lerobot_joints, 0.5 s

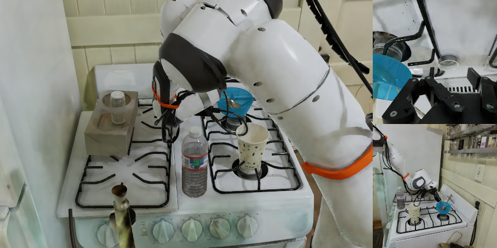R joints 60 43 -46 -122 17 177 36, 673 101 68, 51 -25 -82, 42 91 -2, 63. Camera -389 393 759, 80 -20 -57, -24 -97 0
{"j1.pos": 60.3, "j2.pos": 42.8, "j3.pos": -46.0, "j4.pos": -122.3, "j5.pos": 16.6, "j6.pos": 177.2, "j7.pos": 36.3, "grip.pos": 73}

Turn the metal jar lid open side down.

{"j1.pos": 60.6, "j2.pos": 42.3, "j3.pos": -46.3, "j4.pos": -122.0, "j5.pos": 16.5, "j6.pos": 176.5, "j7.pos": 36.8, "grip.pos": 72}
